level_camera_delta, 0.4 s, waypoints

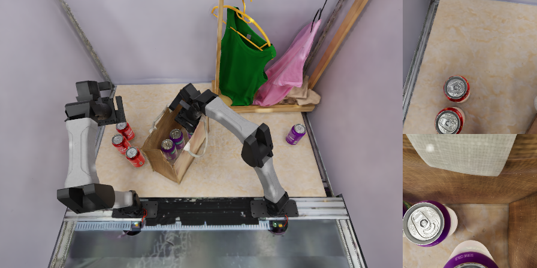R -64 802 508, -43 88 21, 45 1 89, 63. L -375 678 457, -10 80 59, 98 0 17, 74. Camera 942, -3 86 50, 100 3 0

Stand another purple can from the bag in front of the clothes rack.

R481377506518513527483
